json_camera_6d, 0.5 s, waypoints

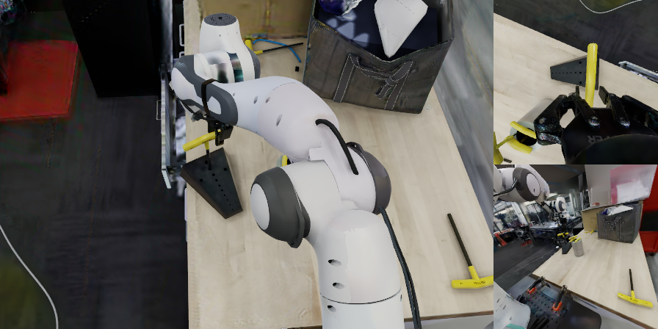R -81 -75 1279, -8 67 74, -44 -69 57, 46. Camera 1197, -1 -56 -83
{"arm": {"position": [-0.081, -0.075, 1.279], "rotation": [-0.893, 0.286, -0.347, -0.443, -0.689, 0.573], "gripper": 0.046}}

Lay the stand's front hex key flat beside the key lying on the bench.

{"arm": {"position": [-0.081, -0.075, 1.279], "rotation": [-0.894, 0.284, -0.345, -0.441, -0.690, 0.573], "gripper": 0.003}}
